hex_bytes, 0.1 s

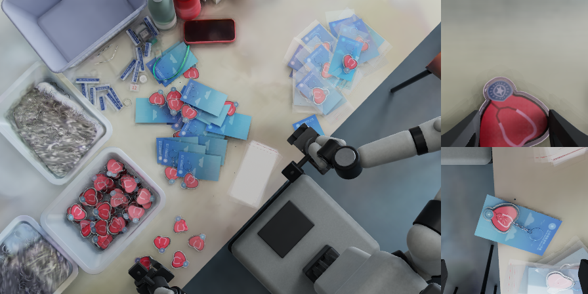R 256 1357 93, 1 100 0, -71 0 70, 89. L -225 1519 -251, -47 73 49, 72 0 69, 47. Camera 1536, 0 100 7, 100 0 0

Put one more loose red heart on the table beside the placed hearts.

8008008008008008000047FE80980780080080096F
